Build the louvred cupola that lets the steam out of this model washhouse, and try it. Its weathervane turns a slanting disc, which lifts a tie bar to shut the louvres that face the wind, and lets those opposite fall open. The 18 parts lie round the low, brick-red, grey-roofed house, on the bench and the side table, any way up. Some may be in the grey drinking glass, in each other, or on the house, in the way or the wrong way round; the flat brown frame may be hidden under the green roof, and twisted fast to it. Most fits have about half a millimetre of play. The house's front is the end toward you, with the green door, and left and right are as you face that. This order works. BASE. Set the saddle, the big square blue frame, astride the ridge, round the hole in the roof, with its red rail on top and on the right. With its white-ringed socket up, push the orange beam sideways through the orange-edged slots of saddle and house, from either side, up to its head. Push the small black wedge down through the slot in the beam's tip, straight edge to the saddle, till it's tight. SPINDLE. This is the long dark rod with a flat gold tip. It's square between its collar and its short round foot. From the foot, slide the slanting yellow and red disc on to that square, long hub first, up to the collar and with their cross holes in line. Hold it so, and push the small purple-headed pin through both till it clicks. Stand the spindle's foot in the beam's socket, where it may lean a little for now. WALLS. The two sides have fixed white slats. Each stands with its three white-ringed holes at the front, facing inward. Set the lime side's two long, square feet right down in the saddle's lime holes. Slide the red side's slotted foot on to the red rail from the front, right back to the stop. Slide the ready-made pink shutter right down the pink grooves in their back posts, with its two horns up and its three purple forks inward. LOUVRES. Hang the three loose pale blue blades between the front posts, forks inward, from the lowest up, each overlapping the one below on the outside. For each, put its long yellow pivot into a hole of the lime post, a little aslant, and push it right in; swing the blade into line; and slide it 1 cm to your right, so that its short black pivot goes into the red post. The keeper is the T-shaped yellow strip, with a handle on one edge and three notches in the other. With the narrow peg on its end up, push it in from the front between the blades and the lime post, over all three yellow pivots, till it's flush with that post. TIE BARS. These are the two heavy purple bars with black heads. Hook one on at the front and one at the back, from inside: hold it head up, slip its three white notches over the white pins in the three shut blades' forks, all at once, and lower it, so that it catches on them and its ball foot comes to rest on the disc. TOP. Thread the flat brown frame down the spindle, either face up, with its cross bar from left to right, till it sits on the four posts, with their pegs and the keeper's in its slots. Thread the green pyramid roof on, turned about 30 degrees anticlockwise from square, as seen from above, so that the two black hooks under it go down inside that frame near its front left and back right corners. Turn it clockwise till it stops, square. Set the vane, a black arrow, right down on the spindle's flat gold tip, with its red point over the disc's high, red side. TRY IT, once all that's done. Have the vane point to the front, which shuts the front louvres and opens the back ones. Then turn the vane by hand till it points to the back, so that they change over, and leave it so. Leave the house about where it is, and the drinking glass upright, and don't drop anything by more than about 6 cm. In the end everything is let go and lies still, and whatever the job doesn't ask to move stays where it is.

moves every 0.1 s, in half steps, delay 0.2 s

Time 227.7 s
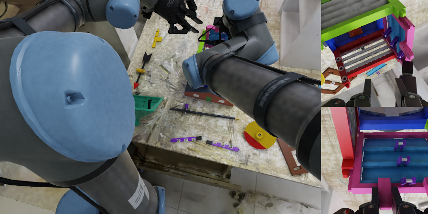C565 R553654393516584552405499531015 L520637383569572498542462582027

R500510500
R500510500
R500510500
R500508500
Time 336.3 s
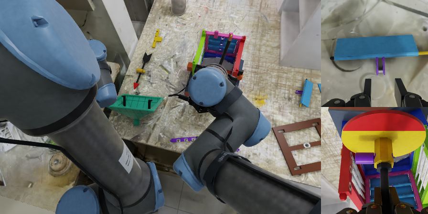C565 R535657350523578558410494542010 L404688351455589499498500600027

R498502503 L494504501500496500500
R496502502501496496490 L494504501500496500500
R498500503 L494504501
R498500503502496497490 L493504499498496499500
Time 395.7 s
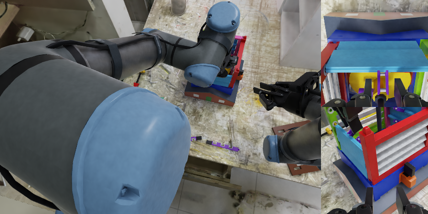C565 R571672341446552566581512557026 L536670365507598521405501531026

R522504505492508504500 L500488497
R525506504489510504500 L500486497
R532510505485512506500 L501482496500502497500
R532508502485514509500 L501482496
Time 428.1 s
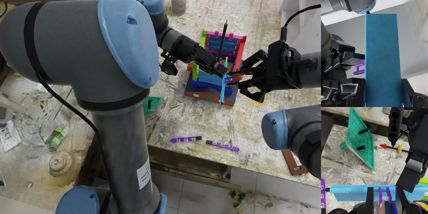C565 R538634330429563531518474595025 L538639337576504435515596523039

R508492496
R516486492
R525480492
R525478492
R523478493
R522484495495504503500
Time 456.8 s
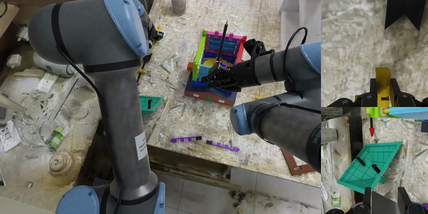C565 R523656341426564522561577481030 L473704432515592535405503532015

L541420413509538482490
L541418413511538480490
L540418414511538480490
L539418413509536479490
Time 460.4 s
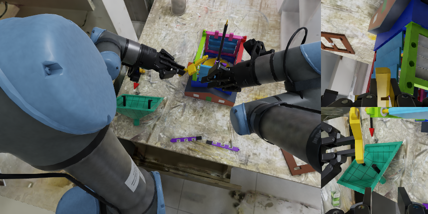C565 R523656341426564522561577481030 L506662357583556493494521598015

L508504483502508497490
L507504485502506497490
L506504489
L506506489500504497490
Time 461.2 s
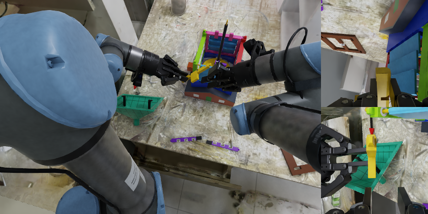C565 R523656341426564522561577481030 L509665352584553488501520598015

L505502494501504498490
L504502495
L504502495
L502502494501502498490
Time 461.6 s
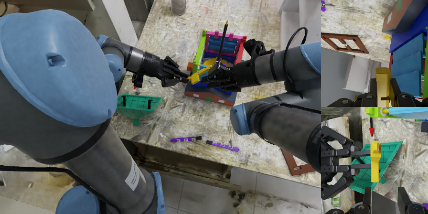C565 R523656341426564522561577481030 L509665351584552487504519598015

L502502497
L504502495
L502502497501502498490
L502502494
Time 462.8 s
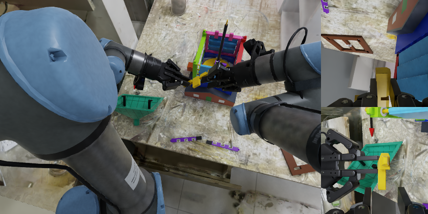C565 R523656341426564522561577481030 L510667348585550485507518598015

hold
R494504501
R489510504
R485514506497500500500
R485512506
R486510504
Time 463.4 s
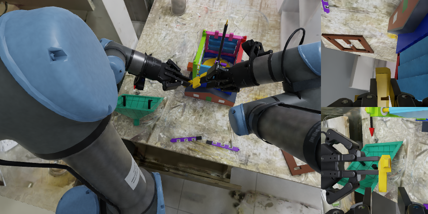C565 R522657341426564522561577481030 L510667348585550485507518598015

R488510503
R489508504
R491506505
R492506504
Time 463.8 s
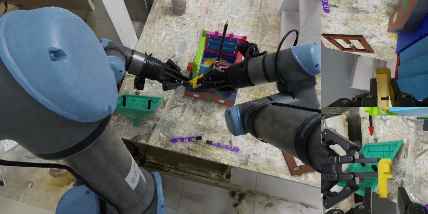C565 R519659341426564521561577480030 L510667348585550485507518598015

R492506504499500502500
R492506504
R493504502
R493504502
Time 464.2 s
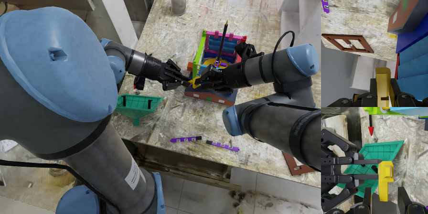C565 R518660342426564521560577479030 L510667348585550485507518598015

R495504503
R496504502
R496502502
R496502502498500499500
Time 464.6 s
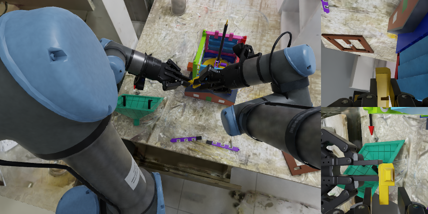C565 R517661342426564521560577479030 L510667348585550485507518598015

R496504502
R496504502
R495502503
R495502503
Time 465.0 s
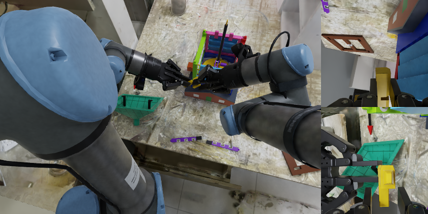C565 R516662342426564520561577479030 L510667348585550485507518598015

R495502503
R496504502
R498504503
hold
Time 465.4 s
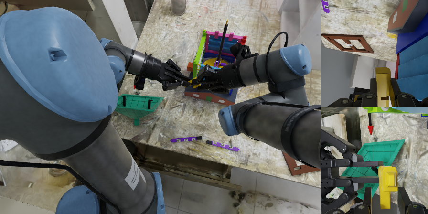C565 R515662343426564520561577479030 L510667348585550485507518598015

hold
R499498502500502500490
R499498502500502500490
R499500502500500500471
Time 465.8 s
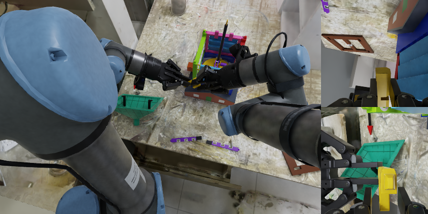C565 R515663343426564520561577478030 L510667348585550485507518598015

R500500500500500500480
R500500500500500500481
R500500500500500500490
R500500500500500500490
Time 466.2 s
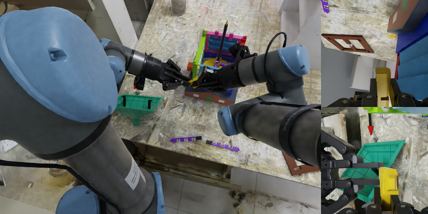C565 R515663343426564520561577478010 L510667348585550485507517598015

R500500500500500500490
hold
hold
L500500500500500500514
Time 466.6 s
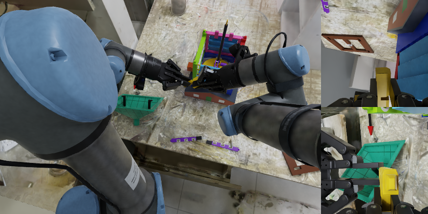C565 R515663343426564520561577478010 L510667348585550485507517598015

L500500500500500500513
L500500500500500500513
L500500500500500500507
hold
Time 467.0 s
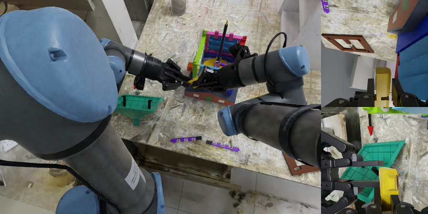C565 R515663343426564520561577478010 L510667348585550485507517598028

hold
L492496501
L485492503
L476486504
L473486504
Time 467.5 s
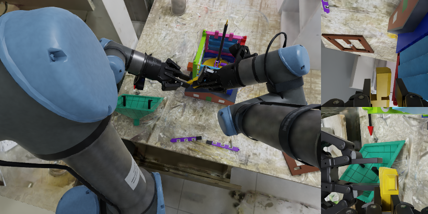C565 R515663343426564521561577478010 L509666348585550485507517598028

L476488504
L476488504
L476486504498502499500
L471484505500504497500
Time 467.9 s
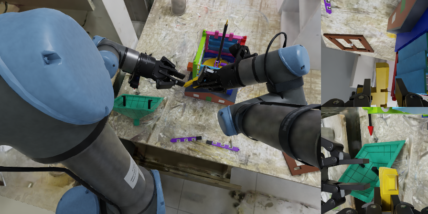C565 R515663343426564520561577478010 L505664349585550485508517598028

L478488505
L476490504500504497504
L476490504498504496500
L471488505499506494500
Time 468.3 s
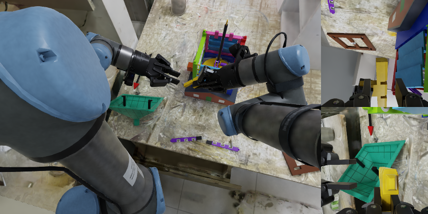C565 R515663343426564520561577478010 L501661350585549483510517598028

L471488505499506494500
L471488505499506494500
R500504503499500494490 L471488505499504494500
R501508506500502490490 L471490505499504494500
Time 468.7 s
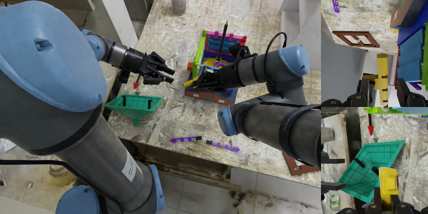C565 R515663343426564520561577478010 L495658351586546479514517597032

R499510507500502484490 L471488505499506494500
R499508504502502488490 L479492504499506494500
R501514508501502480490 L489496501
R502520514501504470490
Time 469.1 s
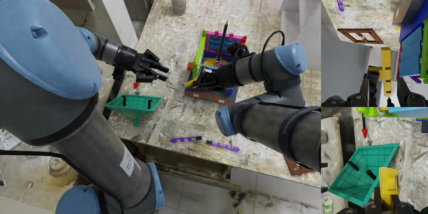C565 R515664344431570521566572478010 L490656352587543476519516597032

R501526518500506462490
R499524520501506460490
R502524520500504462490
R501522518500504464490
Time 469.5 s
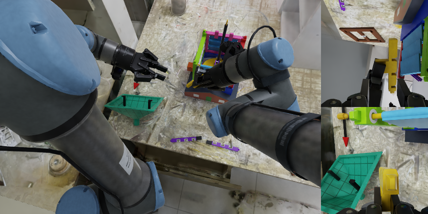C565 R516669347448582523579556475010 L490656352587543476519516597032

R501516511502504476490
R500514510502504478490
R501512511500502477490
R500516513500502474490
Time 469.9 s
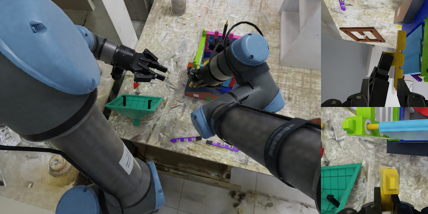C565 R516672349465590525587541474010 L490656352587543476519516597032

R501510508500502484490
R501512506500502484490
R501510508500502484490
R500514510499502482490
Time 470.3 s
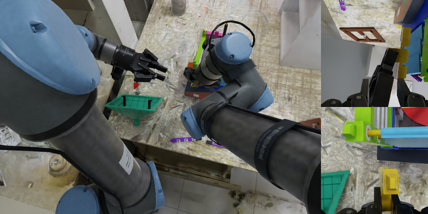C565 R516675351476594525591530473010 L490656352587543476519516597032

R501512508500504484490
R501510506500502487490
R499508504500502487490
R501508506502502488490
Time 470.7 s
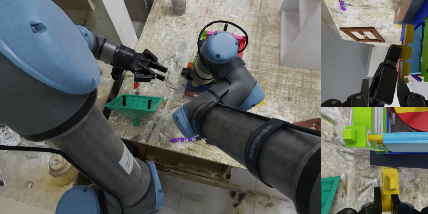C565 R517677352487596525594520471010 L490656352587543476519516597032

R499508504502502488490
R501508506500502490490
R499508504499500492490
R499506504499500492490
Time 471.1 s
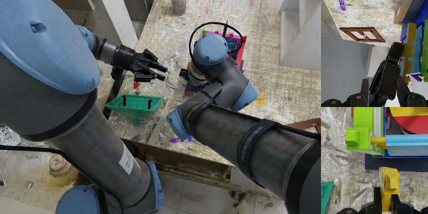C565 R517678353494596526594514470010 L490656352587543476519516597032

R500506503499500492490
R500504503499502492490
R500506503501502493490
R499504504501500493490
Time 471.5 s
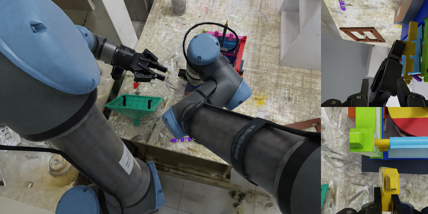C565 R517679354499597526595509470010 L490656352587543476519516597032

R499506504501500493490
R500504503501500493490
R499506502501502493490
R500506503499502494490
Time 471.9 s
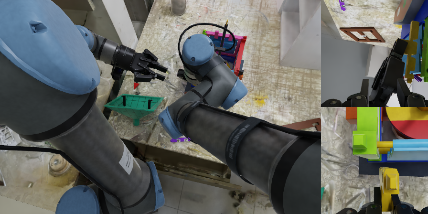C565 R517680354503596526595505469010 L490656352587543476519516597032

R499506504499502494490
R500504503499500494490
hold
hold
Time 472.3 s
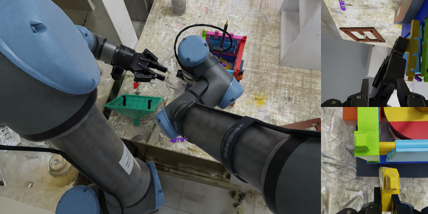C565 R517680355507596526595502469010 L490656352587543476519516597032

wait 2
R500502503
R502502504
R501502506
R502500507
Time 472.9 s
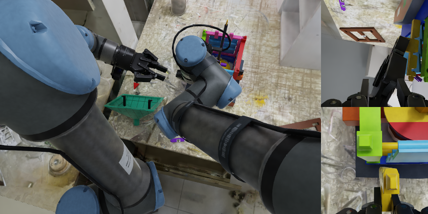C565 R517681355508596526595501469010 L490656352587543476519516597032

R502500507
R503500505
R503500505
R503500505
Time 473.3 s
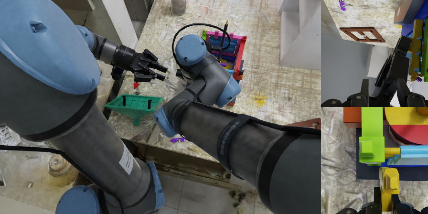C565 R517681356508596526595501469010 L490656352587543476519516597032

R503500505
R503502505
R503500505
R503500505
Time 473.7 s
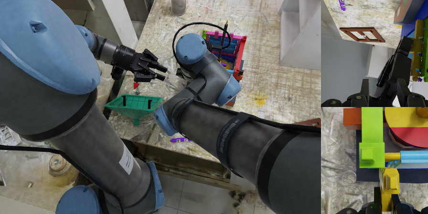C565 R517681357508596526595501469010 L490656352587543476519516597032

R503500505
R503500505
R503500505
R503500505
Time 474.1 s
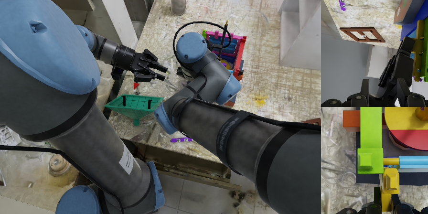C565 R518681358508596526595501469010 L490656352587543476519516597032

R502500507
R502500507
R503500505
R503500505
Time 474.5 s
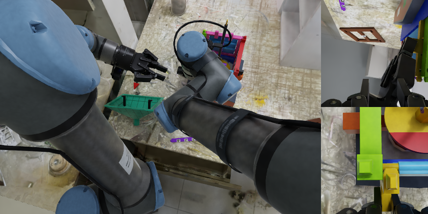C565 R518681359508596526595501469010 L490656352587543476519516597032

R503500505
R502500507
R503500505
R503500505
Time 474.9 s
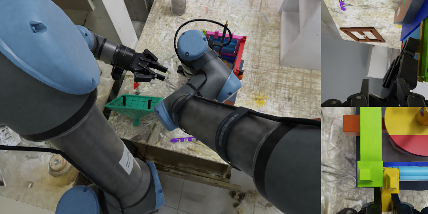C565 R518681360508596526595501469010 L490656352587543476519516597032

R503500505
R502500504
R502500504
R503500502
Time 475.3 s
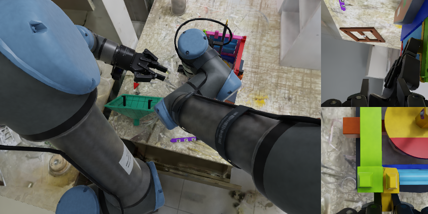C565 R518681361508596526595501469010 L490656352587543476519516597032

R502500504
R503500502
hold
R500500500
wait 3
R500500500500500500514
R500500500500500500512
R500500500500500500512
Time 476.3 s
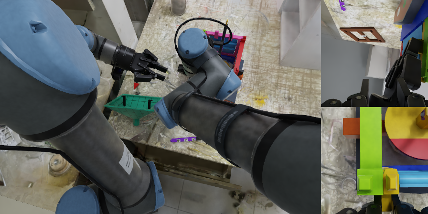C565 R518681361508596526595501469010 L490656352587543476519516597032

hold
hold
hold
hold
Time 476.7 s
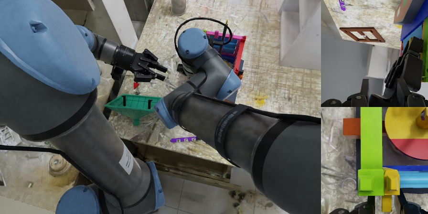C565 R518681361508596526595501469022 L490656352587543476519516597032

R500488497 L502508494502498504500
R499478494 L506516489501498508500
R498468493 L507518485503498510500
R498466493 L508514486501500508500
R498466493 L506510487502500507500
R497466490501492498500 L510514485503500510500
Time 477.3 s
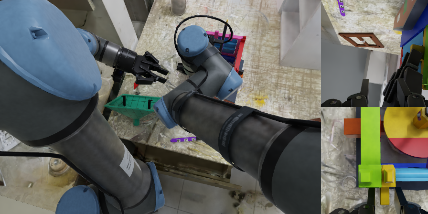C565 R518677360508596525595501469022 L491659350585547477517516597032

R497468488502486497500 L509520482504500511500
R499476489501486496500 L510516485503500510500
R502484488501482496500 L507516485503498510500
R503486487501476493500 L508518483503498512500
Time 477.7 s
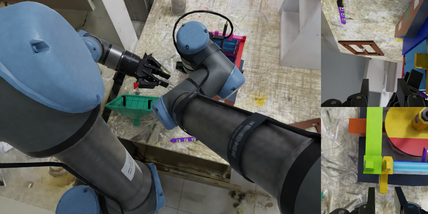C565 R518671358508596527597499475022 L492662347582552478516516597032

R502486484503474492500 L508520481503498512500
R502486484503472492500 L509520482504500511500
R502488484503470492500 L511520480504498511500
R503488487503472492500 L509520482503500510500
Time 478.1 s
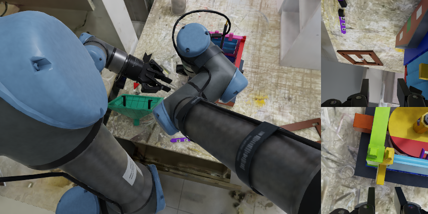C565 R518669355508595529599495490022 L493666344579558480513515598032

R502488484503472492500 L509518482501498511500
R502488484503472492500 L509520482503500512500
R502488484501472493500 L511520480503498512500
R502488484502472491500 L508520481503498512500
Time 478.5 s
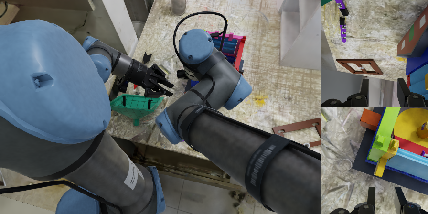C565 R519667352506594532599490509022 L495670341575564482511515598032

R502488484503470492500 L508522481503498512500
R502488484503472492500 L509520482504500511500
R503488487502472494500 L509520482504500511500
R502486484502470491500 L511520480503498512500
